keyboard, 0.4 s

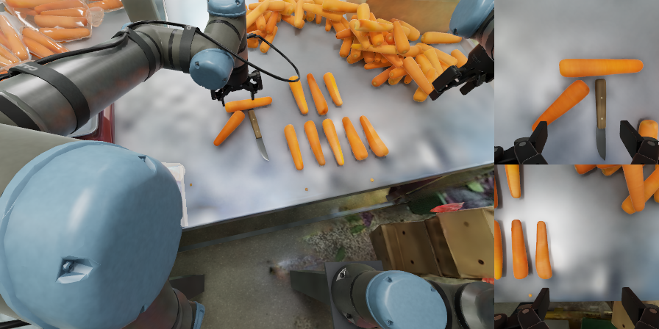R 548 533 434, 0 100 -2, 98 0 20, 88. L -27 614 476, 5 100 3, 98 -5 21, 87. Camera 752, 0 92 39, 100 0 0

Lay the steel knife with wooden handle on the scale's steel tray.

L> d41 f36 s13 k1 j2
